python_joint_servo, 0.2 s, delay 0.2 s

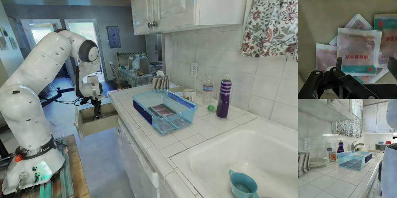R joints 14 45 34 -118 -45 150 105, 339 453 -131, -5 3 -100, 40 92 1, 77. Camera 156 -695 438, 47 79 -38, 84 -53 -7
arm.servo_j([0.248, 0.794, 0.602, -2.058, -0.788, 2.615, 1.831])
arm.gripper.move(0.077)

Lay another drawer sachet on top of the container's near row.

arm.servo_j([0.238, 0.750, 0.595, -2.071, -0.799, 2.592, 1.824])
arm.gripper.move(0.088)
